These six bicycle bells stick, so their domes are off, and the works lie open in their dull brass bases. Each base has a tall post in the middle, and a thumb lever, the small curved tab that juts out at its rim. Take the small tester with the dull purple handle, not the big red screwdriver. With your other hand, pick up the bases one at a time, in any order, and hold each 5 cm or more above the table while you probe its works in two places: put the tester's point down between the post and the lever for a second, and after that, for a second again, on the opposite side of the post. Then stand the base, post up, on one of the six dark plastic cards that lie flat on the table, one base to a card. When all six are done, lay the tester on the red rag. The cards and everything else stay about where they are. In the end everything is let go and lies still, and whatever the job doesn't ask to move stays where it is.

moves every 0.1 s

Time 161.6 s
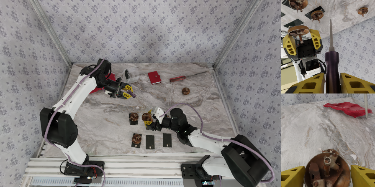C557 R510686333413532538539497592053 L490658352583555492527472592017

R508507450506473500490 L500479487500502495490
R508512449506475500490 L500481488500501496490
R509517449505477500490 L501483491501501496490
R510531452502482498490 L501489495500501496490
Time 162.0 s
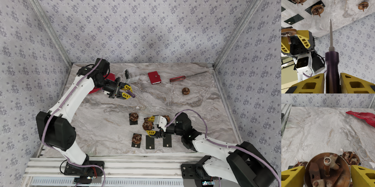C557 R511685321406527521519490598053 L489654350584554493527470591017

R509538457500488498490 L501496499
R507531470500493498490
R506533477497496497490 L501503501
R505531483497498496490 L501503502
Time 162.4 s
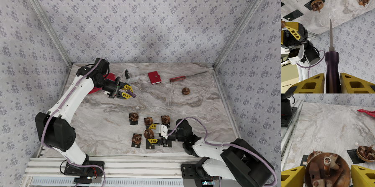C557 R512693312404527513510489599053 L490652349585552491527470591017

R505532484496499495490 L501504502
R506533486494499494490 L500504502
R506529492493501494490 L500504502
R507528494492502493490 L500504502
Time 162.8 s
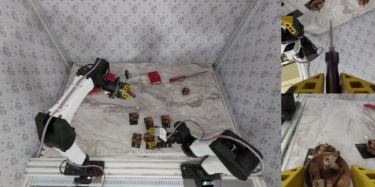C557 R511700310405529509507492599053 L490652349585552491527470591017

R508526493492501493490 L501504502
R508522493493501493490 L500503502
R508523493493501493490 L500504502
R507524493492501493490 L500503501
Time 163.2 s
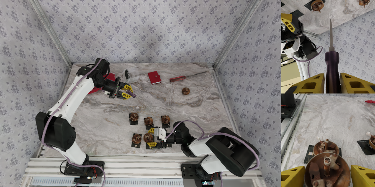C557 R512701310405530509507493600053 L490653349585552491527470591017

R507527494491501492490
R507526494491502492490
R506520495493501494490
R506515496495501495490
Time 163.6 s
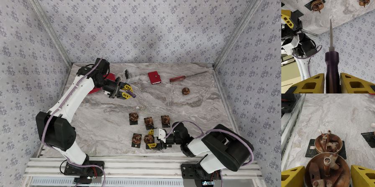C557 R512705309406534507507498600053 L490653349585552491528470591017

R506514496495501495490
R505513496496501495490
R505512496496501495490
R506513496495501495490
R506513496495501495490
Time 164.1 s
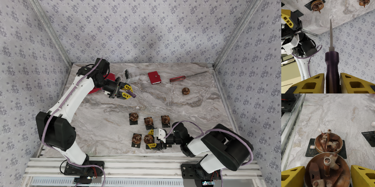C557 R512706309407535507507498600053 L490653349585552491528470591017

R505512496496501496490
R505510497497501496490
R504508498498501497490
R503505498
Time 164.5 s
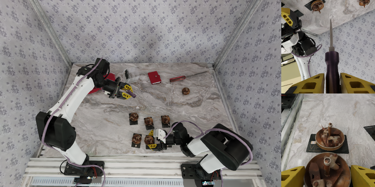C557 R513708308408538507508501600053 L490653349585552491528470591017

R502503498
R502502498
R501501498
hold
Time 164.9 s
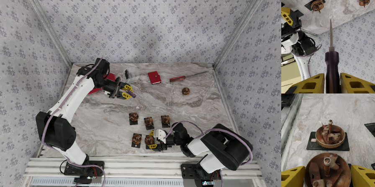C557 R513709308408539507508501600053 L490653349585552491528470591017

hold
hold
hold
R500499500500500501515
R500498500500500501515
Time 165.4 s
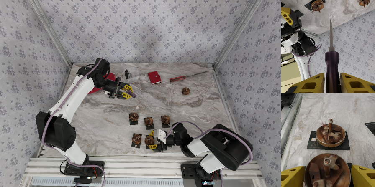C557 R514709308408539507508502600055 L490653349585552491528470591017

R499498500500500501512
hold
hold
hold
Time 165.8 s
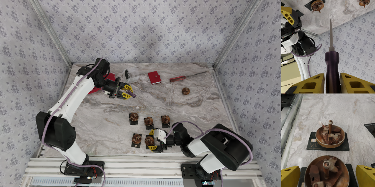C557 R513709308408538507508501600066 L490653349585552491528470591017

R500496500501500501500
R500494500502500502500
R500484500506500504500
R499473501509500507500
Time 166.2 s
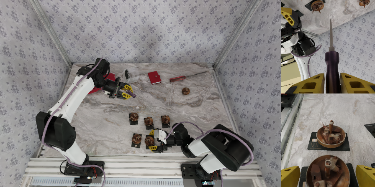C557 R514707308407537508508499600066 L490653349585552491528470591017

R502459505513502510500
R505454509513504510500
R514458517510510508500
R521467524504515504500
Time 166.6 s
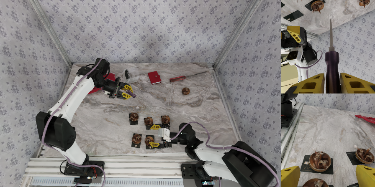C557 R515690311404521517513481597066 L490653349585552491528470591017

R528484530497519501517
R530495534492522498517
R526503530490519497510
R526505532491520498500
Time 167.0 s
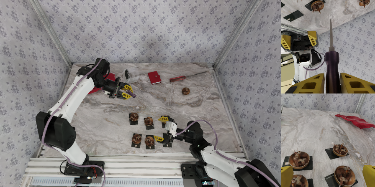C557 R522686319408519533530482594083 L490653349585552491528470591017

R528502537493521500500
R525500534494519500500
R526499536495521501500
R527496538496522501500
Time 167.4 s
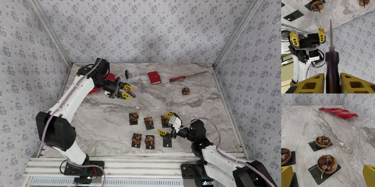C557 R530688327415522547545487588083 L490653349585552491528470591017

R525496536497520501500
R527491540499521502500
R528488543500522502500
R526486540502520502500
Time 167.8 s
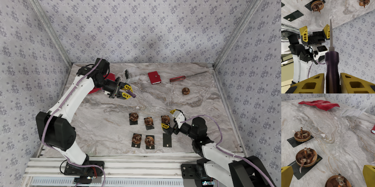C557 R538691336427527563563492577083 L490653349585552491528470591017

R528484542503522502500
R530484543502523502500
R528484540503521502500
R530484542503522502500
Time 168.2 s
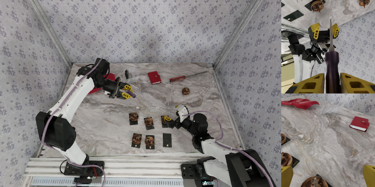C557 R545691346439528574576494565083 L490653349585552491528470591017

R533485543503524502500
R530485539503522502500
R532483541503523502500
R534483543503524502500
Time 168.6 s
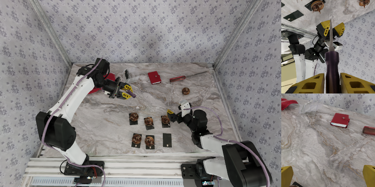C557 R553691355454530584587495550083 L490653349585552491528470591017

R532484539503522502500
R534485540503523502500
R536486541502525502500
R533486538503523502500
